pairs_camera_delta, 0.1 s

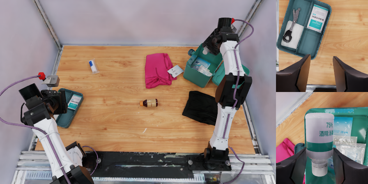R 392 -245 1065, 14 -20 97, 77 64 2, 44. L -346 58 863, 0 -26 97, 100 -1 0, 42. Camera 979, -1 -50 -87

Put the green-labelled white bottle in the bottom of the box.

R: position x=-1 y=+24 z=+50 rotation rx=-3.1 ry=-1.0 rz=+0.1 grip=-44 | L: rotation rx=+0.0 ry=+0.0 rz=-0.1 grip=-1
